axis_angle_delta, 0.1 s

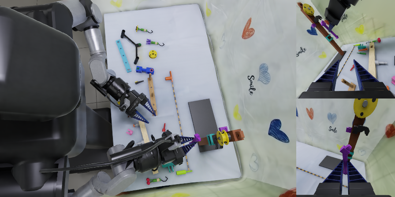R 428 -151 249, 95 21 -22, 26 -95 19, 13. L 280 -28 142, 64 -76 -12, -70 -51 -51, 48. Camera 254 -169 970, 3 27 -96, 99 -12 0

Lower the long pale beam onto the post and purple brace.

right position: 0.1 -0.3 0.3; rotation: -0.95 -0.20 -0.24 1.1; gripper: 0.0
left position: -2.1 -1.8 -3.3; rotation: -0.03 0.88 -0.47 15.0; gripper: 5.4
